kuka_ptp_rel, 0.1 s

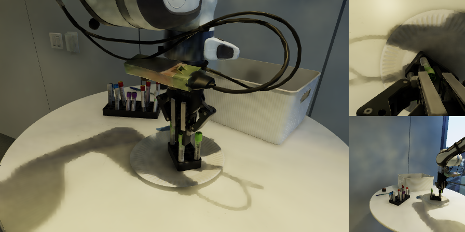R joints -7 -25 -22 -144 -12 121 -5, 352 -210 86, -1 0 -100, 28 96 0, 15. Camera -57 -355 346, 83 34 -44, 39 -92 3

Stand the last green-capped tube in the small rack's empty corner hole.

GRIP(3.0)
